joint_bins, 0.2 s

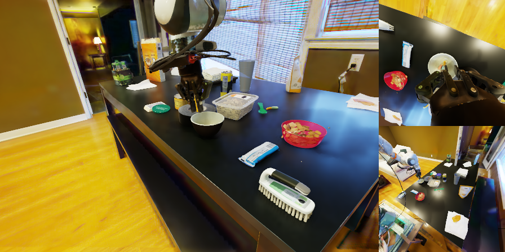R joints 31 40 -20 -100 16 129 78, 604 142 101, -15 -3 -99, 95 27 -16, 25. Camera 154 506 322, 73 -53 -44, -61 -79 -6

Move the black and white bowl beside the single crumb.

126 140 129 151 123 108 121 74
